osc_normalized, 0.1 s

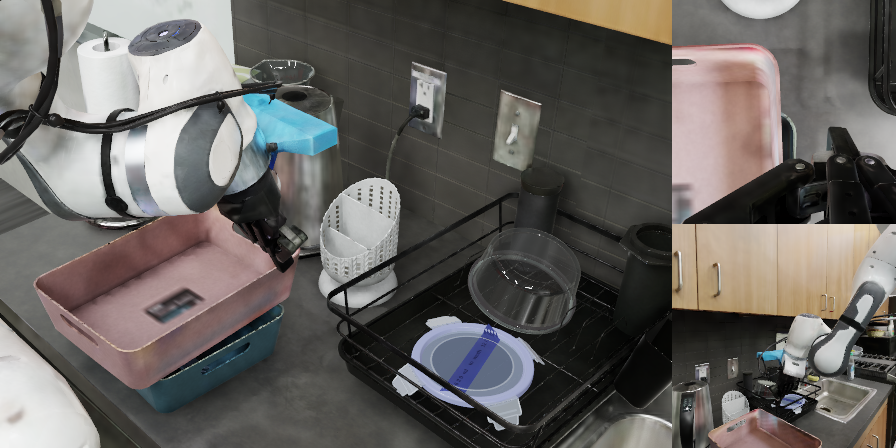R 434 117 173, 39 -1 -92, -7 -100 -2, 0. Camera -141 -479 755, 63 56 -54, 66 -75 0

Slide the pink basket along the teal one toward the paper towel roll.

[-0.035, 0.005, -0.001, -0.001, 0.012, 0.006, 1.00]
